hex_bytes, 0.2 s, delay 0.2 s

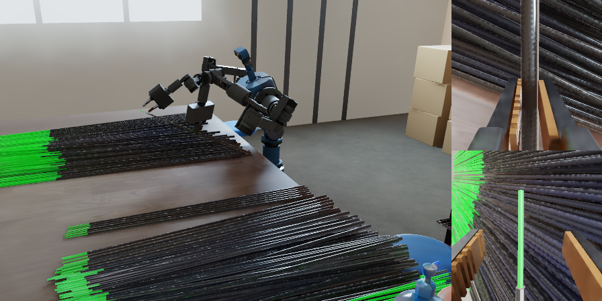R -468 604 2401, -80 59 -12, 50 76 41, 45. L -145 612 1970, -20 95 25, 77 -1 64, 9. Base. Camera 770, 0 34 94, 100 0 0

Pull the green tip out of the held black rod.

7E17FB86F7FE80080CCAF800800800800800800FFF800800800
